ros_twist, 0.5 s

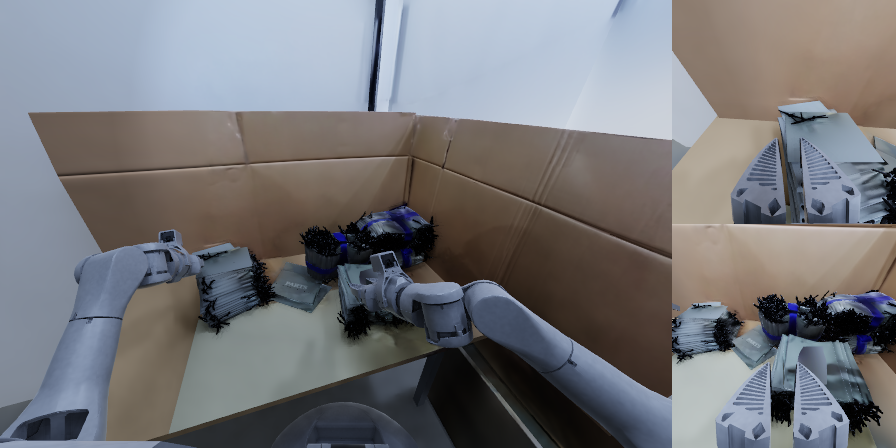R 383 -41 202, 75 29 -59, 36 -93 -1, 44. L 486 518 180, 71 31 -64, 40 -92 -1, 36. Base. Camera -115 26 705, 86 1 -51, 1 -100 0

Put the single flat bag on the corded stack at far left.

right_twist: {linear: {x: 0.000, y: 0.000, z: 0.000}, angular: {x: 0.00, y: 0.00, z: 0.00}}
right_gripper: {position: 0.045}
left_twist: {linear: {x: -0.021, y: -0.007, z: 0.047}, angular: {x: 0.04, y: -0.11, z: -0.01}}
left_gripper: {position: 0.045}
cmd_vel: {linear: {x: 0.000, y: 0.000}, angular: {z: 0.000}}
